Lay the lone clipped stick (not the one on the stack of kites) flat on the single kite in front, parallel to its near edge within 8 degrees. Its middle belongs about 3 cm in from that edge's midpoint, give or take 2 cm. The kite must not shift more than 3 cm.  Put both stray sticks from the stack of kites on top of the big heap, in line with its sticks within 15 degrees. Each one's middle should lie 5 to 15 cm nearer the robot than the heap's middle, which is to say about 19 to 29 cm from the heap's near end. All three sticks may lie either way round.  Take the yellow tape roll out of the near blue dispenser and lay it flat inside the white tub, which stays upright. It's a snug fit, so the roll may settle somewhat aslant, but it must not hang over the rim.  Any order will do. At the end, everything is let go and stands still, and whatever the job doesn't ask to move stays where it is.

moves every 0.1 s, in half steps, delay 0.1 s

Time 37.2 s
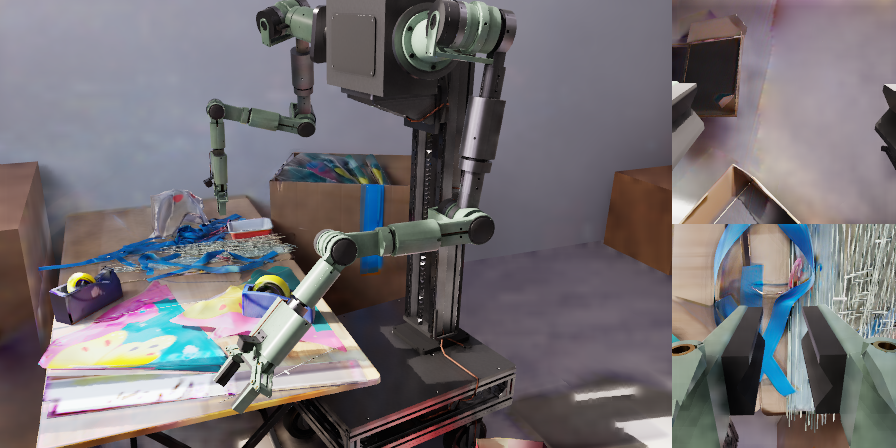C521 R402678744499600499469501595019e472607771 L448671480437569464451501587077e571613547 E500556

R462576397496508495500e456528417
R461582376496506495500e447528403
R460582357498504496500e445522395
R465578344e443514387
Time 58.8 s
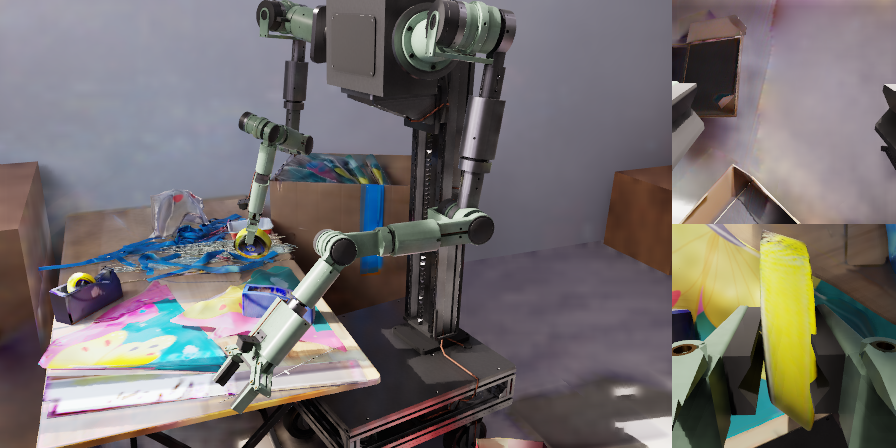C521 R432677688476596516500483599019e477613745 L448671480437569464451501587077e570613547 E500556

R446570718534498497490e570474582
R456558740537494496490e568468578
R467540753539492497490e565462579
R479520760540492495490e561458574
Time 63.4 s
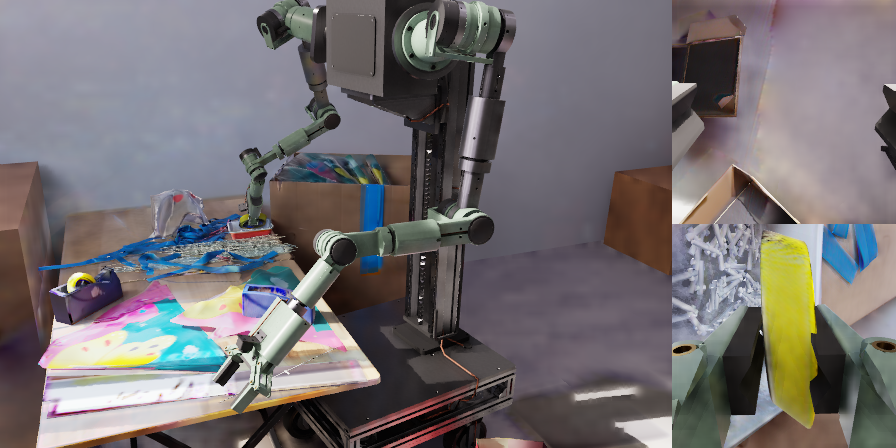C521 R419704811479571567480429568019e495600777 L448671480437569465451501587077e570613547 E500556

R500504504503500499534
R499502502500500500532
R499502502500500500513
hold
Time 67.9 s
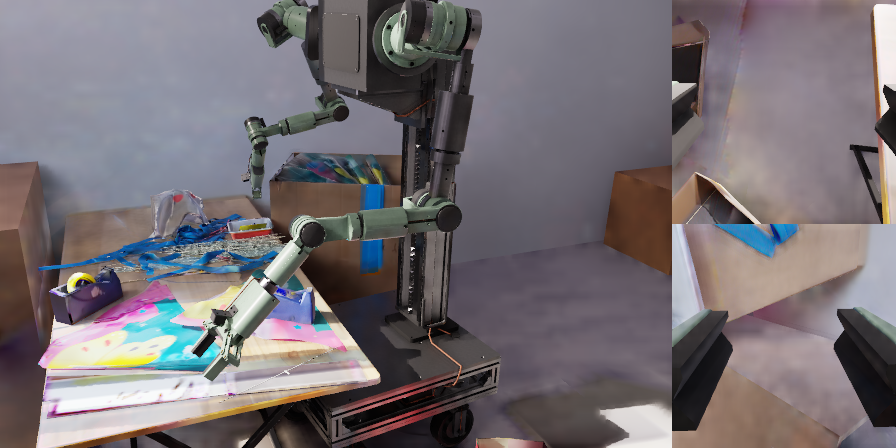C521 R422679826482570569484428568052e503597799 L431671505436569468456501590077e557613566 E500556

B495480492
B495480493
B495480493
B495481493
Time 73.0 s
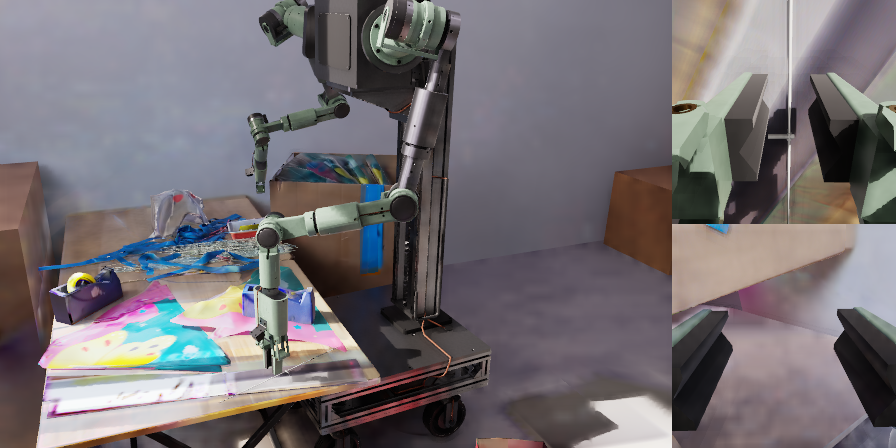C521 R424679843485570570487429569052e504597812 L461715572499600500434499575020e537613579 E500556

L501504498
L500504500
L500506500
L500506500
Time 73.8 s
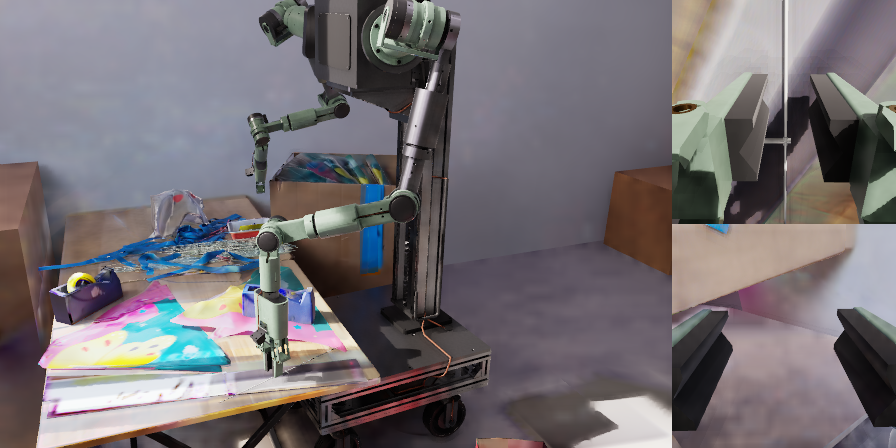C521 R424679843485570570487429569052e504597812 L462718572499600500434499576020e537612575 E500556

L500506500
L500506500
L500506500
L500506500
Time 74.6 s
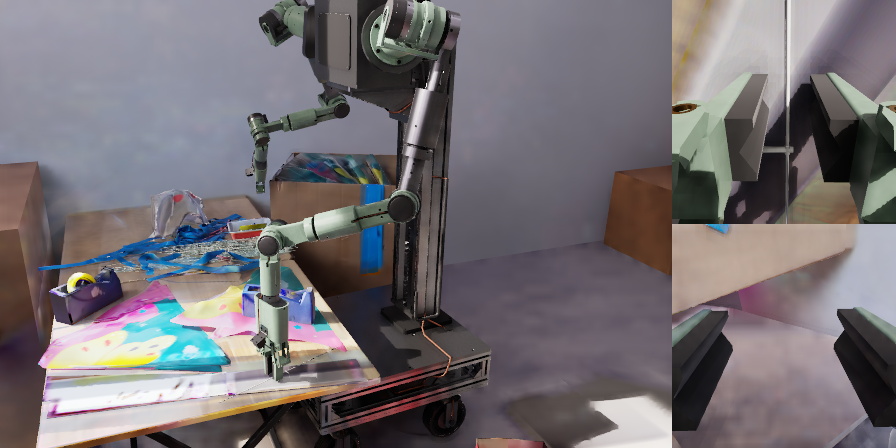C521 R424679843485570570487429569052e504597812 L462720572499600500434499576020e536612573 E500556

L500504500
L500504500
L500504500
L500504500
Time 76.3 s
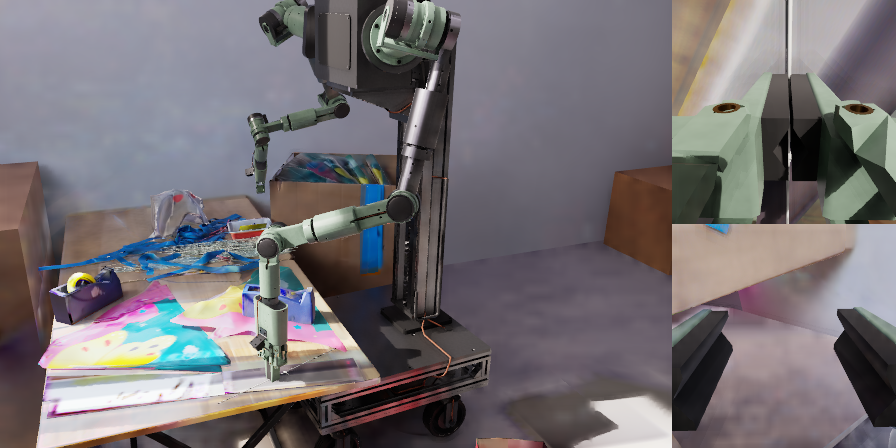C521 R424679843485570570487429569052e504597812 L461720572499600500434499576001e536611572 E500556

L500432504
L503400508e520498480
L507396527e519500493
L511402544
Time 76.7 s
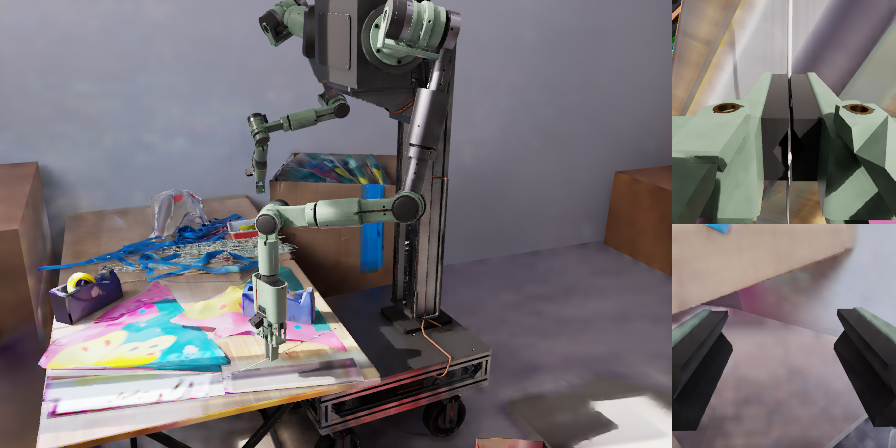C521 R424679843485570570487429569052e504597812 L462702574499600500434499575001e539611572 E500556

L511410562
L513414568
L512416574
L512418574
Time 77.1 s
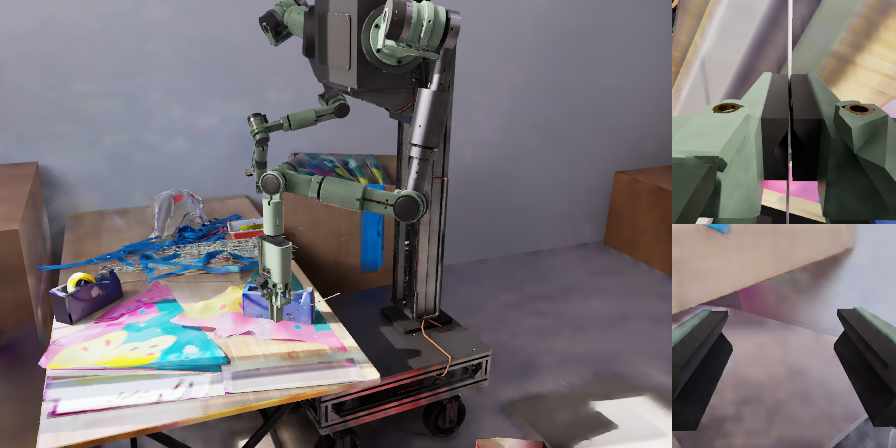C521 R424679843485570570487429569052e504597812 L464683588499600500434499575001e540612576 E500556

L507452543
L501488512e494498493
Le498498486
hold
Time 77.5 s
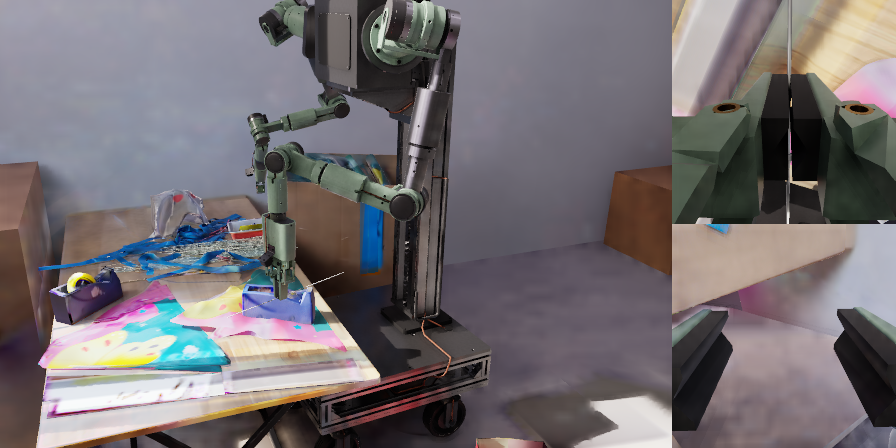C521 R424679843485570570487429569052e504597812 L466678594500600500434500575001e538613579 E500556

hold
hold
L498494519500510500499e495500502
L498482567502538501499e479498508
L503468618502570501499e465496515
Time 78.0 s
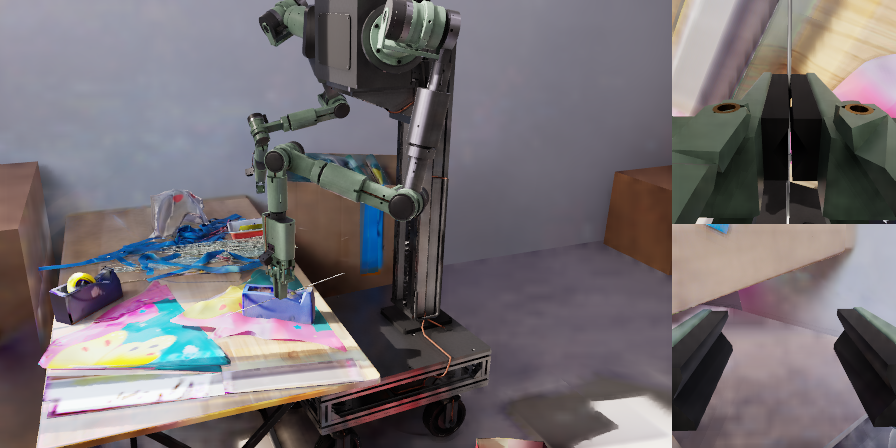C521 R424679843485570570487429569052e504597812 L465676600499600501444499583001e536612580 E500556

L516460644502588501499e453494520
L528460640500590500499e452494524
L536468613498578499499e458494520
L528480570498550499499e474496514
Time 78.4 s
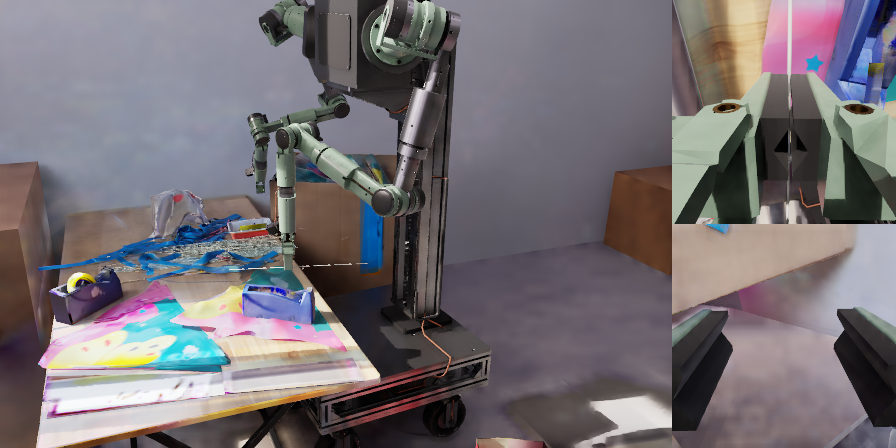C521 R424679843485570570487429569052e504597812 L470668628500600501505499600001e529611583 E500556

L510492526500518500499e490498507
L500498504
hold
hold
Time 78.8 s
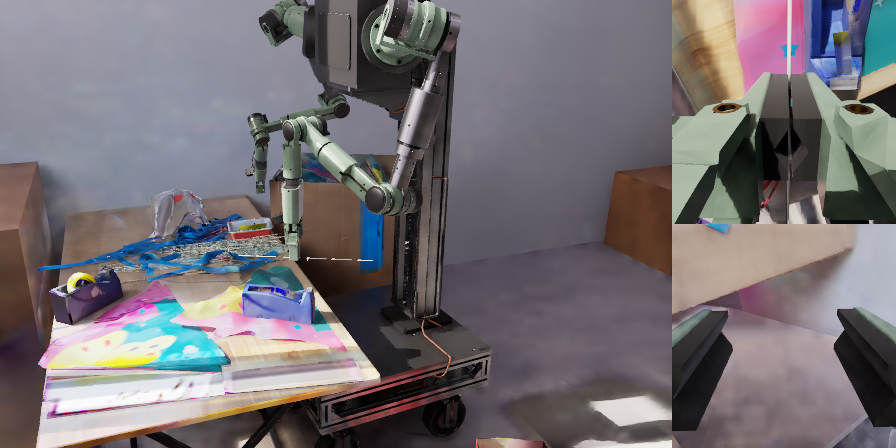C521 R424679843485570570487429569052e504597812 L472667632500600501513499599001e526611586 E500556

hold
L501506512500506500499e497500503
L501526547503520499499e488498512
L506552588503540497499e475496526
L511572620503554497499e465492539
L522586631505562498499e459490547
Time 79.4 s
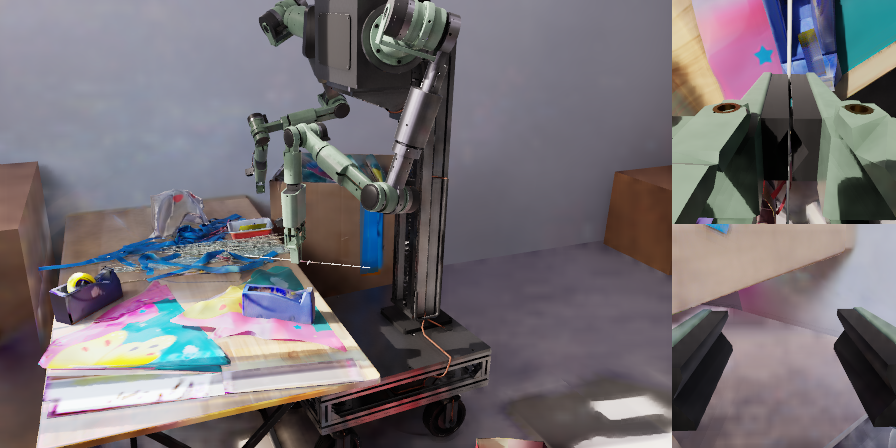C521 R424679843485570570487429569052e504597812 L473678648502600502539497592001e521610590 E500556

L530598628505566498499e457486551
L533604612502568501499e456484557
L526602587499564502499e459482556
L517594563498556504499e464480554
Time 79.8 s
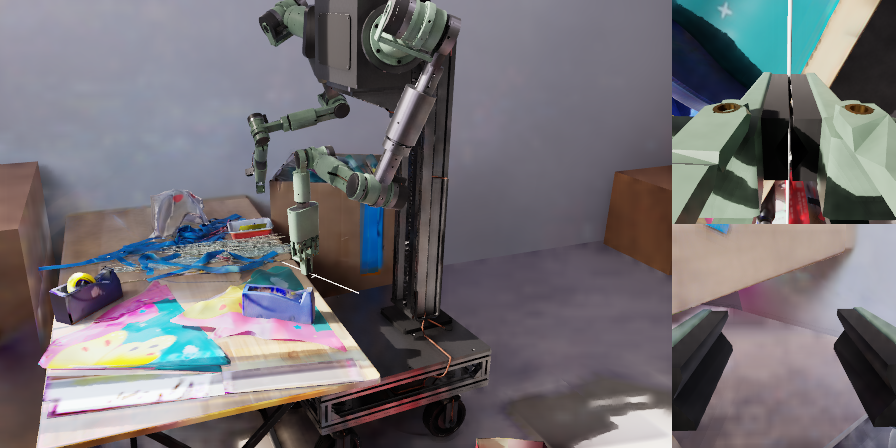C521 R424679843485570570487429569052e504597812 L480699671504600502578495562001e513607600 E500556

L505576542498546505499e471482544
L498556523498534505499e480486535
L495534511498518504499e489492519
L497512503499506502499e495496506
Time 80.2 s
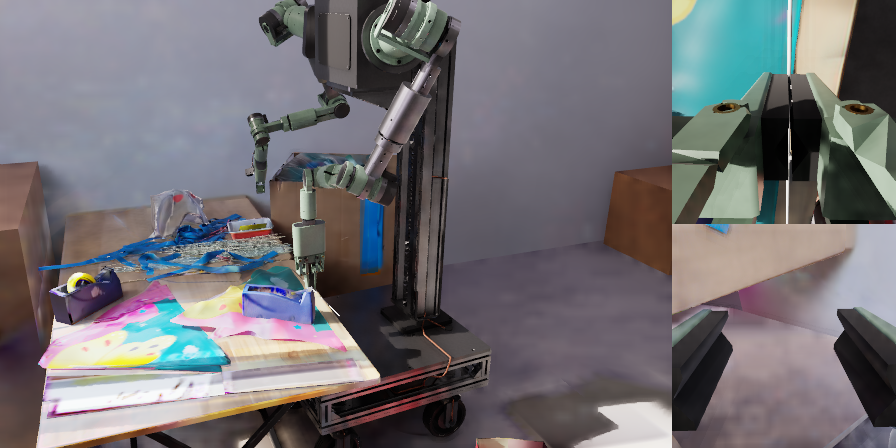C521 R424679843485570570487429569052e504597812 L480712677501600500591499540001e509604608 E500556

hold
hold
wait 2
L496508498
L493516497
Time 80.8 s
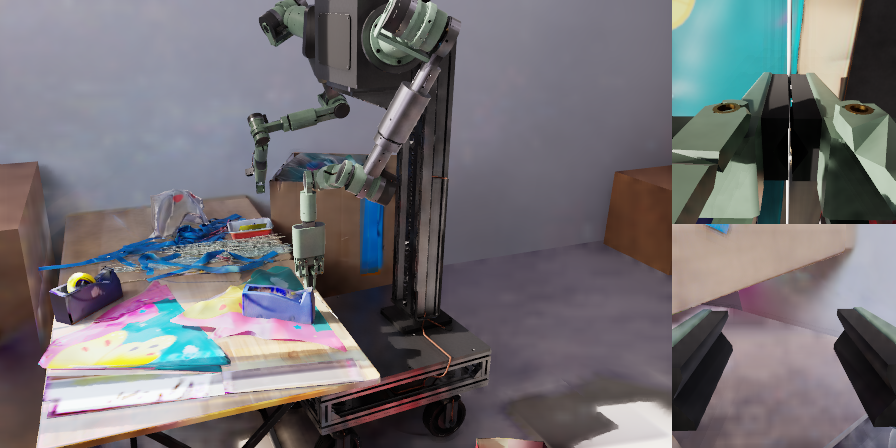C521 R424679843485570570487429569052e504597812 L480713677501600500592499540001e508604609 E500556

L489516495
L488516497
L489518495e479490502
L491518496e478490501
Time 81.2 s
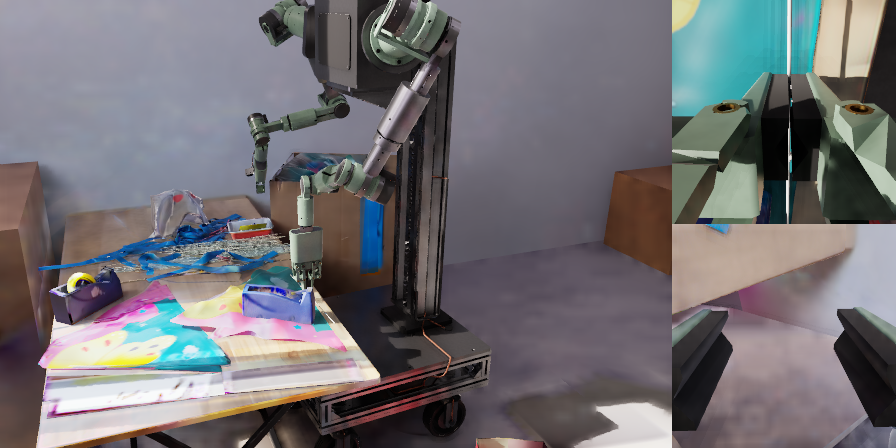C521 R424679843485570570487429569052e504597812 L478717677501600500592499540001e507603610 E500556

L490514498
L495512498
L498508499
L499506502
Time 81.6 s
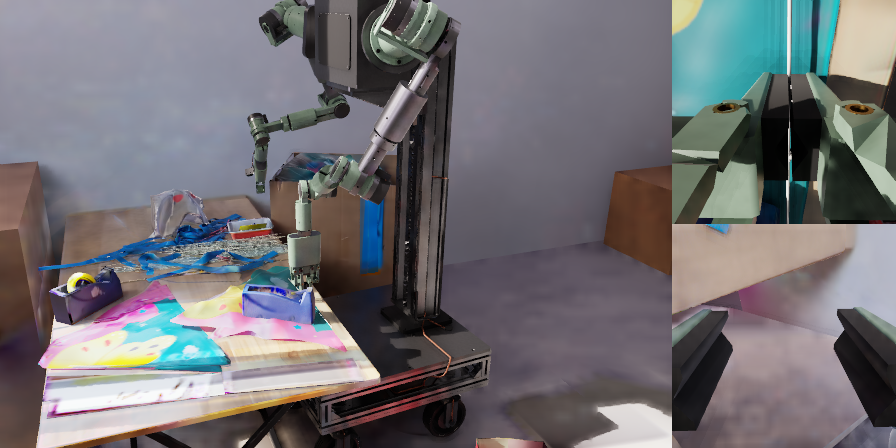C521 R424679843485570570487429569052e504597812 L476719675500600500592500540001e505602611 E500556

L500502500500502500514e489494499
L500500500500502500510e488494497
L497500501500500500508
hold
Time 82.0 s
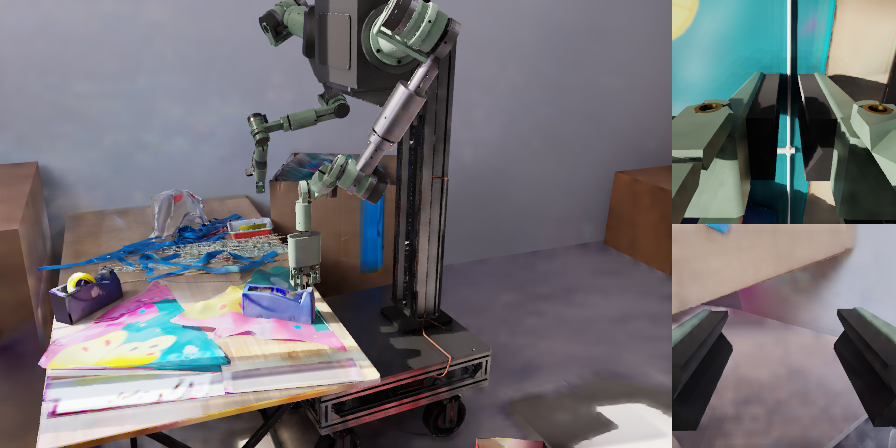C521 R424679843485570570487429569052e504597812 L477720676501600500592499539010e504601611 E500556

hold
hold
L500494500
L500488500
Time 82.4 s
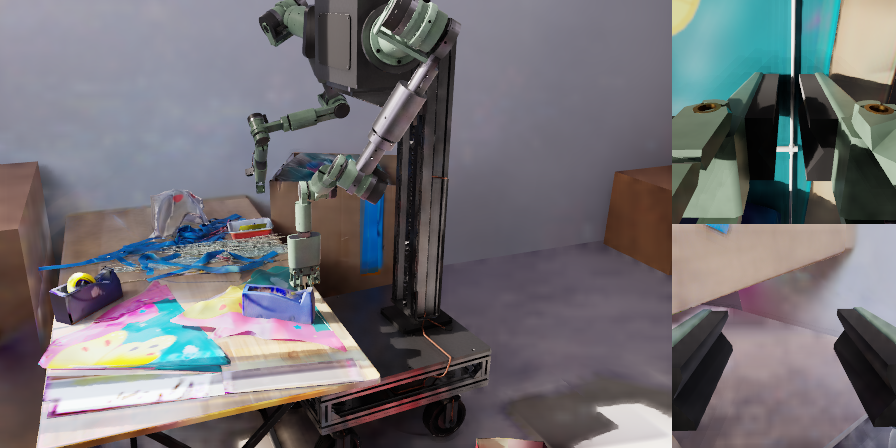C521 R424679843485570570487429569052e504597812 L477719676501600501592499539010e503601610 E500556

L500448500
L499412497
L496402498499500502540
L496402498499500502540e459482466
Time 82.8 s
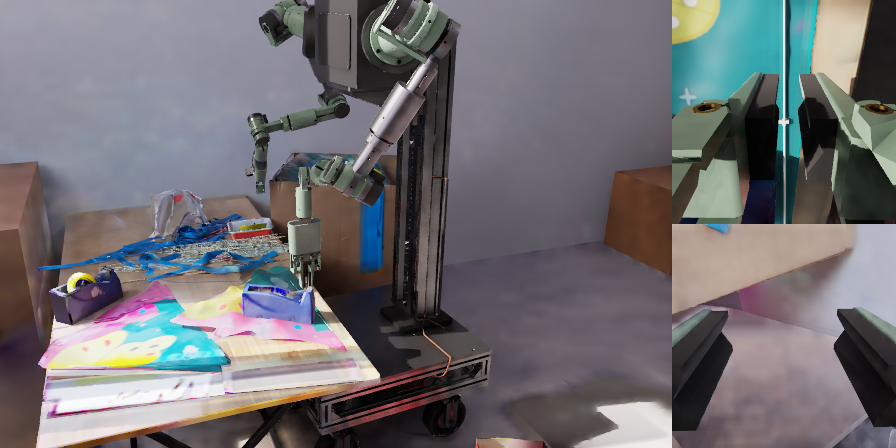C521 R424679843485570570487429569052e504597812 L477704676500600500592499539019e500600604 E500556

L505408478500500500530e461482451
L514416456500502500511
L510454469
L502488490
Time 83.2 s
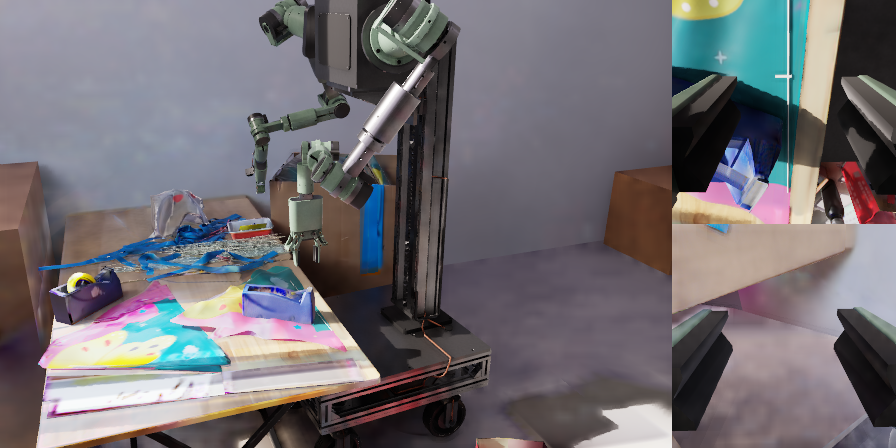C521 R424679843485570570487429569052e504597812 L479688671501600500592499539049e495599596 E500556

hold
hold
hold
hold
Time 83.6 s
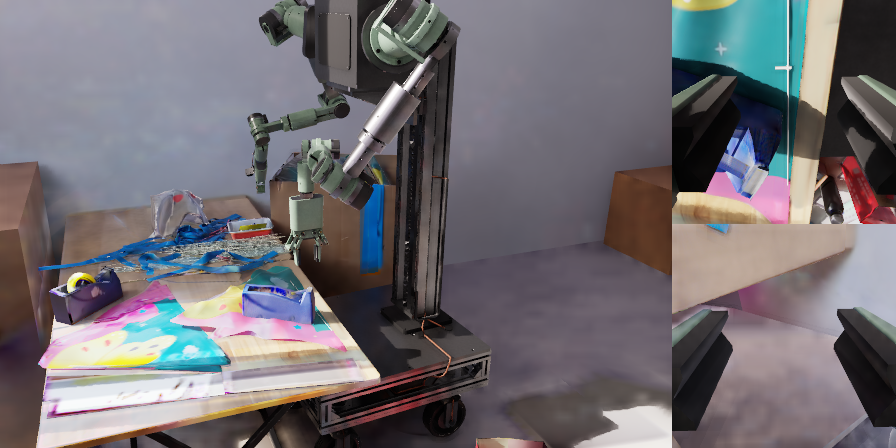C521 R424679843485570570487429569052e504597812 L479688671500600500592499539049e495599595 E500556

hold
hold
hold
hold
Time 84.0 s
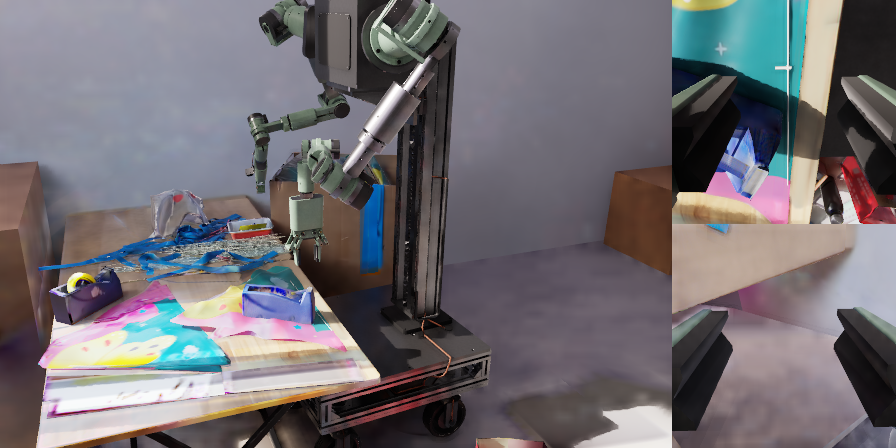C521 R424679843485570570487429569052e504597812 L479688671500600500592499539049e495599595 E500556

hold
hold
hold
hold
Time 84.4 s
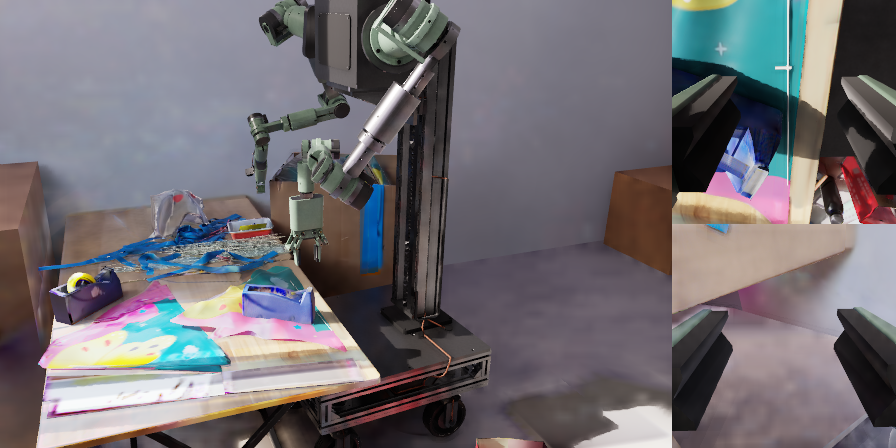C521 R424679843485570570487429569052e504597812 L479688671500600500592499539049e495599595 E500556

done
